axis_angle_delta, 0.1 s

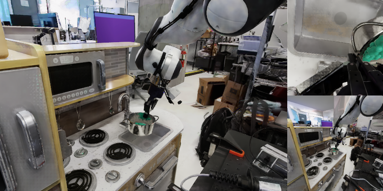R 707 -194 93, 21 22 -95, -33 93 14, 6. Camera 231 396 492, 60 -71 -36, -75 -66 4

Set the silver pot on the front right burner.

position: -1.1 4.7 0.9; rotation: -0.68 0.30 -0.66 3.0; gripper: 0.0
